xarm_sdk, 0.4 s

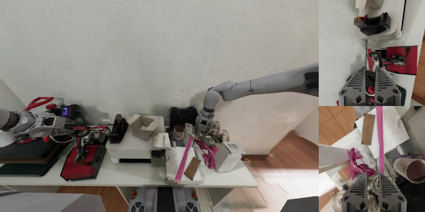R 358 -254 141, 4 -1 -100, 52 86 1, 42. L 267 527 313, 64 5 -77, -77 -5 -64, 36. Base. Camera -116 25 703, 84 2 -54, 1 -100 -1
right.set_servo_cartesian([357.7, -253.5, 140.7, 179.4, 2.4, 148.8])
right.set_gripper_position(296)
left.set_servo_cartesian([267.3, 527.1, 313.1, -140.2, 0.4, -85.6])
left.set_gripper_position(255)
base.move(0.0, 0.0, 0.0)

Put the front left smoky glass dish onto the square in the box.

right.set_servo_cartesian([377.1, -303.1, 146.3, 179.9, 1.5, 142.6])
right.set_gripper_position(366)
left.set_servo_cartesian([267.4, 527.1, 313.1, -140.2, 0.4, -85.7])
left.set_gripper_position(264)
